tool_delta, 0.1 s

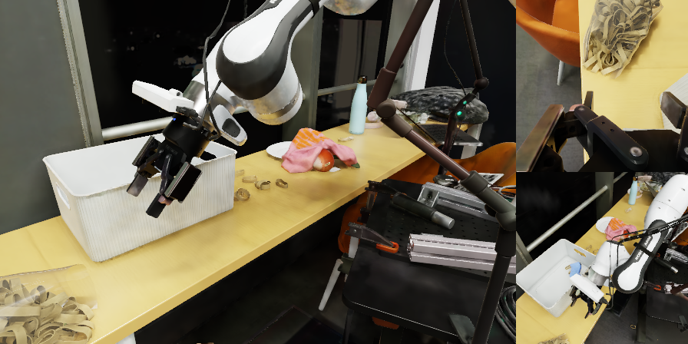R -195 261 503, -55 75 -37, -64 -9 76, 78. Camera 430, 0 38 93, 100 0 0

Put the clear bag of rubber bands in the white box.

R511451556497516519501
